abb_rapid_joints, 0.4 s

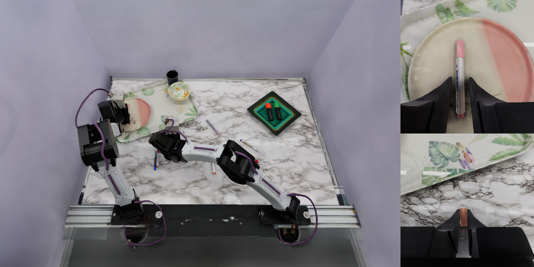R joints 64 145 111 -15 50 40, 360 173 19, 87 5 -49, 6 -100 0, 12. L joints 18 114 57 26 16 9, 485 425 37, 87 0 -50, 0 -100 0, 27. Camera -160 54 966, 50 -1 -87, 0 -100 1
T_ROB_R: MoveAbsJ [63.8,144.7,111.1,-14.6,49.6,40.1], vmax, fine, tool0;
T_ROB_R: g_MoveTo 11.7;
T_ROB_L: MoveAbsJ [18.4,113.9,57.1,26.3,15.8,8.9], vmax, fine, tool0;
T_ROB_L: g_MoveTo 27.4;

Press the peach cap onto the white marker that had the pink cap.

T_ROB_R: MoveAbsJ [63.8,143.2,112.8,-18.9,49.6,40.2], vmax, fine, tool0;
T_ROB_R: g_MoveTo 0.0;
T_ROB_L: MoveAbsJ [18.3,109.8,59.3,19.7,15.6,8.7], vmax, fine, tool0;
T_ROB_L: g_MoveTo 29.1;
